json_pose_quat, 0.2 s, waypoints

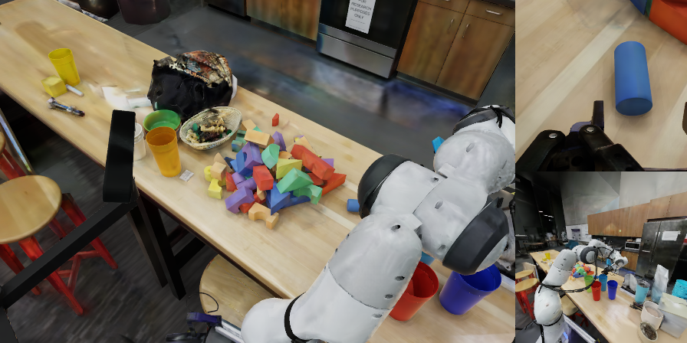R 549 -63 76, -28 77 -57, 94 34 0, 59. Camera -196 -18 871, 61 31 -73, 44 -90 -1
{"arm": {"position": [0.549, -0.063, 0.076], "rotation": [0.381, -0.510, -0.724, -0.265], "gripper": 0.059}}

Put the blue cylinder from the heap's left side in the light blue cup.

{"arm": {"position": [0.547, -0.054, 0.065], "rotation": [0.379, -0.510, -0.725, -0.266], "gripper": 0.060}}
